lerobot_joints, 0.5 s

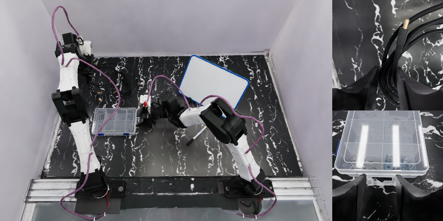R joints 45 129 72 37 -43 -13, 308 166 43, -1 97 -26, 100 1 -1, 42. L joints 14 142 141 -62 8 16, 540 420 103, 48 -3 -88, -6 -100 0, 27. Camera -182 29 957, 51 0 -86, 0 -100 -1
{"right_j1.pos": 45.4, "right_j2.pos": 128.7, "right_j3.pos": 71.9, "right_j4.pos": 36.6, "right_j5.pos": -43.1, "right_j6.pos": -12.7, "right_grip.pos": 47, "left_j1.pos": 13.6, "left_j2.pos": 141.5, "left_j3.pos": 140.9, "left_j4.pos": -62.1, "left_j5.pos": 7.5, "left_j6.pos": 16.1, "left_grip.pos": 30}

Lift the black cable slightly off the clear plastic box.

{"right_j1.pos": 45.4, "right_j2.pos": 128.7, "right_j3.pos": 71.8, "right_j4.pos": 36.7, "right_j5.pos": -43.2, "right_j6.pos": -12.7, "right_grip.pos": 34, "left_j1.pos": 13.7, "left_j2.pos": 139.4, "left_j3.pos": 122.9, "left_j4.pos": -46.6, "left_j5.pos": 7.8, "left_j6.pos": 16.1, "left_grip.pos": 0}
